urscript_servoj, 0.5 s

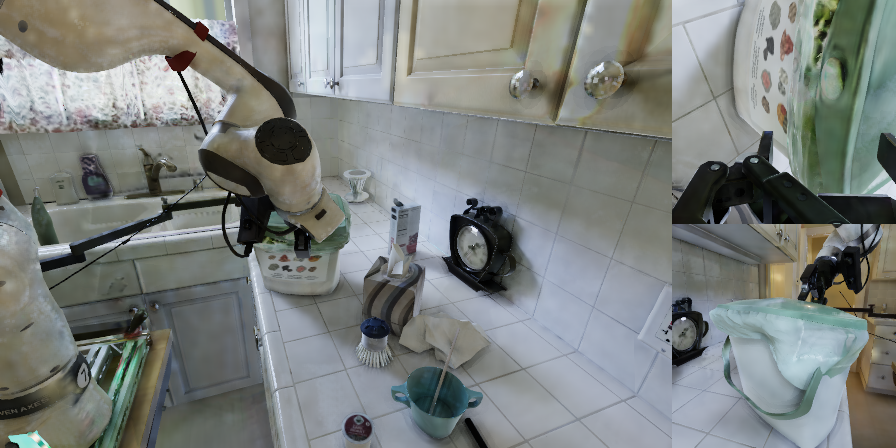R joints 23 -15 -19 -147 58 136 -23, 468 150 213, 20 67 -71, 21 68 70, 78. Camera 333 -498 520, 28 88 -40, 95 -30 0
servoj([0.3933, -0.2558, -0.3256, -2.5722, 1.0122, 2.3776, -0.3939])
rq_move(30)

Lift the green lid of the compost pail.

servoj([0.4119, -0.2403, -0.3485, -2.5483, 1.0384, 2.3526, -0.4167])
rq_move(29)
